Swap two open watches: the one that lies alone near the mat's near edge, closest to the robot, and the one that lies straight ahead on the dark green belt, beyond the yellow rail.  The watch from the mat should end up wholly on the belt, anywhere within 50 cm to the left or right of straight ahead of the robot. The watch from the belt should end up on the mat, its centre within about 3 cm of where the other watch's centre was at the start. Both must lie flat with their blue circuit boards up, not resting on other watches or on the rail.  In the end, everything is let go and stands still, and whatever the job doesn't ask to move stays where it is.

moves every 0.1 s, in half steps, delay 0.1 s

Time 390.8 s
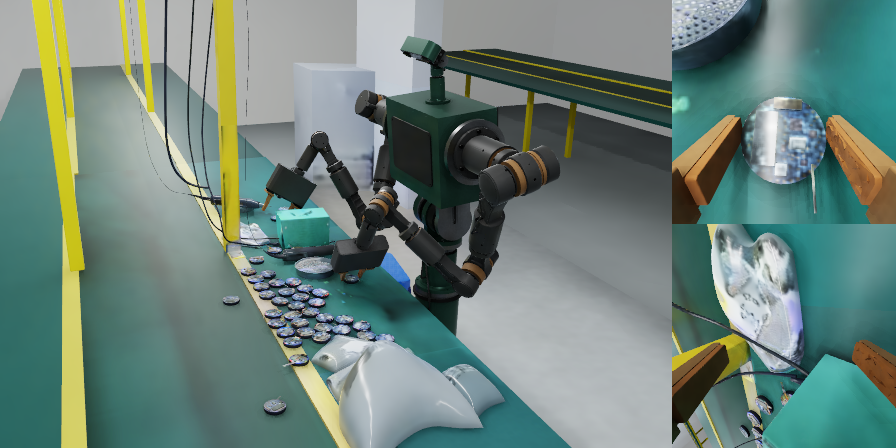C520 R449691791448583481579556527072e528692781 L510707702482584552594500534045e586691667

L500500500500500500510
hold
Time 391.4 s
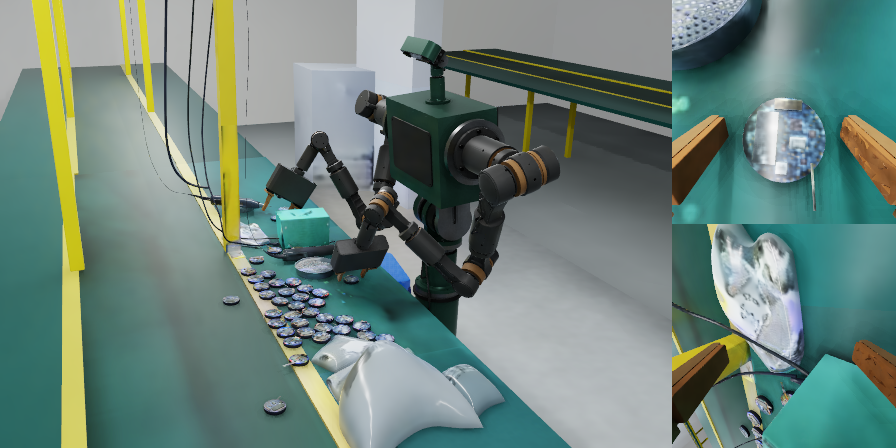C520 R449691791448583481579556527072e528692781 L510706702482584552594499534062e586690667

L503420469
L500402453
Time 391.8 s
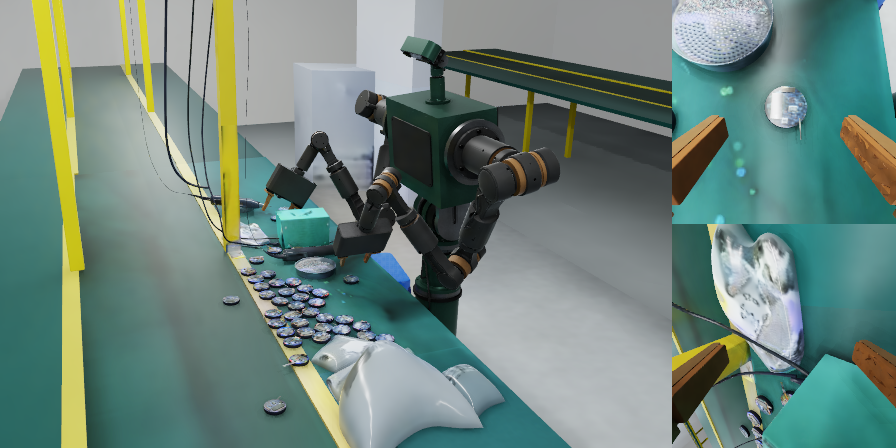C520 R449691791448583481579556527072e528692781 L511691695482584551594500534062e577686670

hold
hold
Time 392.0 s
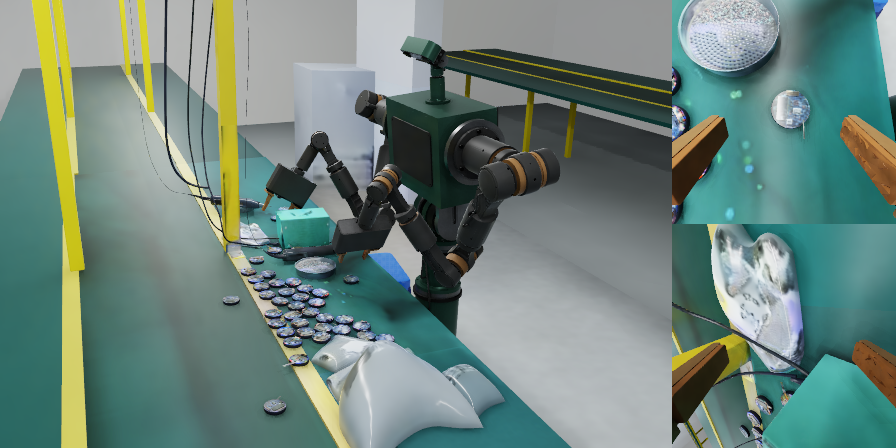C520 R449691791448583481579556527072e528692781 L510689695481583552594500534062e575686670

hold
hold
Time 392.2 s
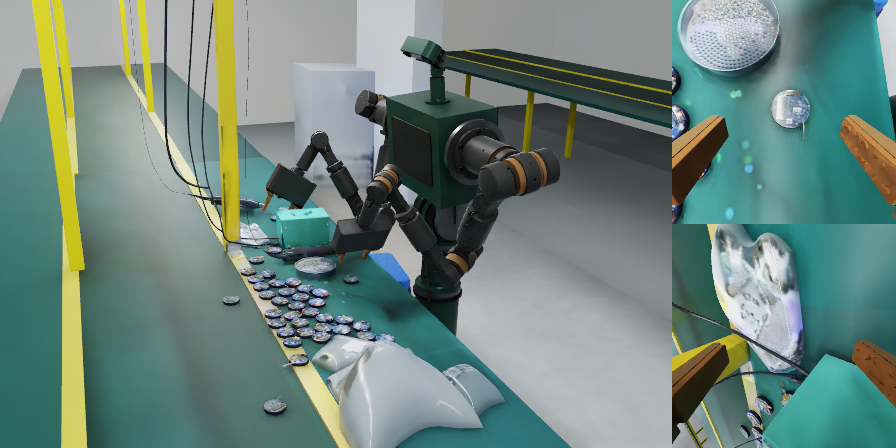C520 R449691791448583481579556527072e528692781 L510689695481583552594500534062e575686670

hold
hold
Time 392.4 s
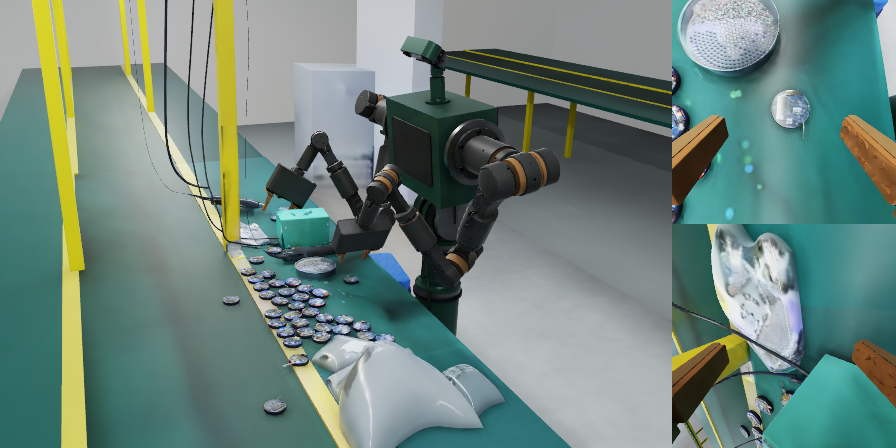C520 R449691791448583481579556527072e528692781 L510689695481583552594500534062e575686670

hold
hold
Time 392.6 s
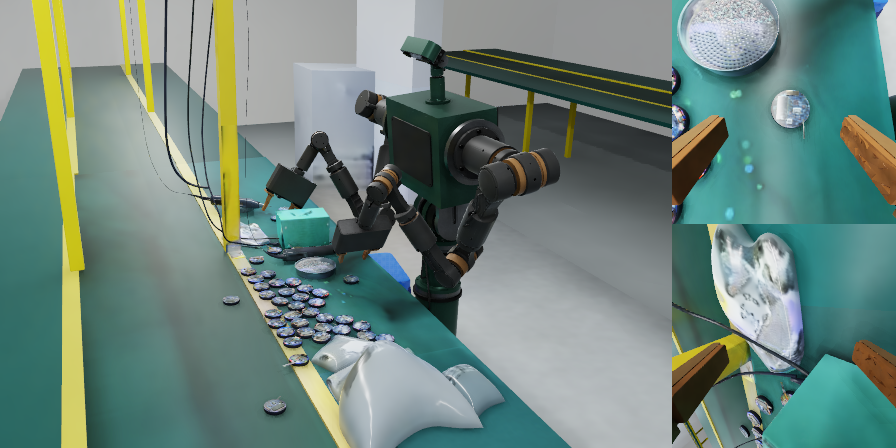C520 R449691791448583481579556527072e528692781 L510689695481583552594500534062e575686670

hold
hold
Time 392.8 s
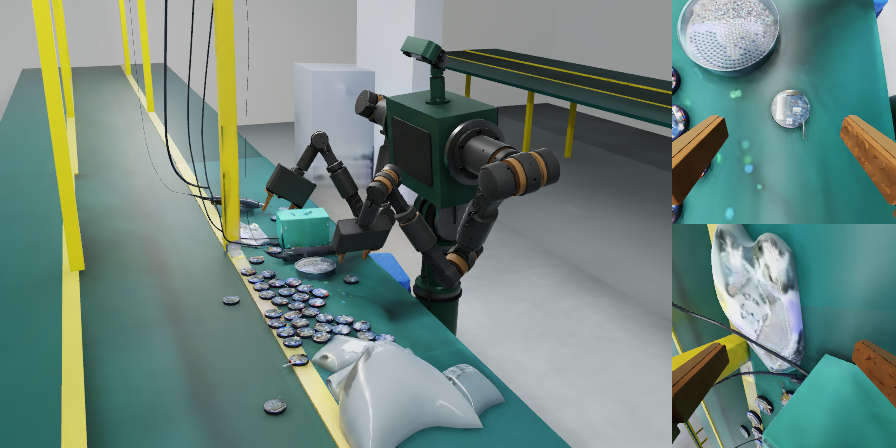C520 R449691791448583481579556527072e528692781 L510689695481583552594500534062e575686670

hold
hold
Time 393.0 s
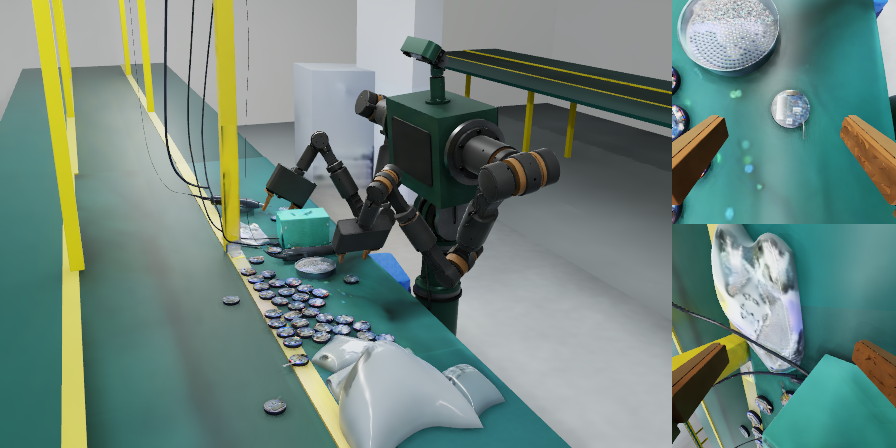C520 R449691791448583481579556527072e528692781 L510689695481583552594500534062e575686670

done
